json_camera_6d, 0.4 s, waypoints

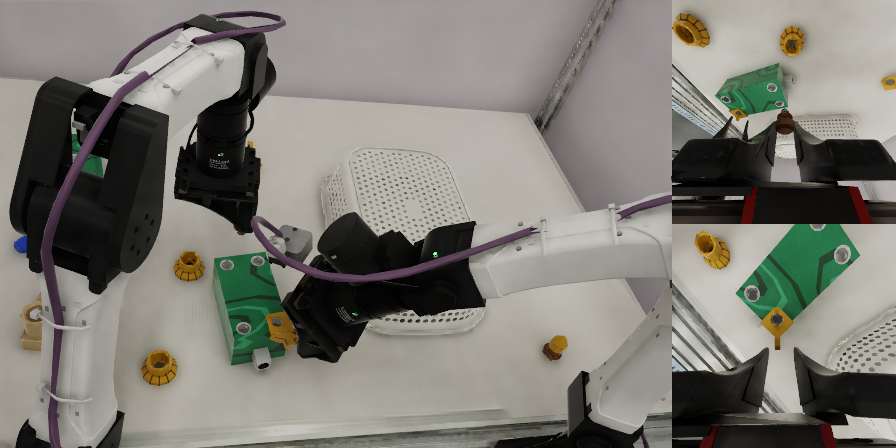R -34 146 787, -68 29 67, 42 -60 68, 40. L -126 -10 808, -20 69 70, -7 -72 69, 26. Camera 731, 19 -68 -71
{"right": {"position": [-0.034, 0.146, 0.787], "rotation": [-0.596, -0.750, -0.286, 0.423, -0.596, 0.682], "gripper": 0.040}, "left": {"position": [-0.126, -0.010, 0.808], "rotation": [-0.978, -0.090, -0.187, -0.065, -0.721, 0.690], "gripper": 0.026}}

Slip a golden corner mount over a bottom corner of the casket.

{"right": {"position": [0.012, 0.150, 0.771], "rotation": [-0.625, -0.755, -0.200, 0.447, -0.556, 0.700], "gripper": 0.041}, "left": {"position": [-0.114, -0.019, 0.779], "rotation": [-0.980, -0.159, -0.115, 0.031, -0.705, 0.709], "gripper": 0.000}}
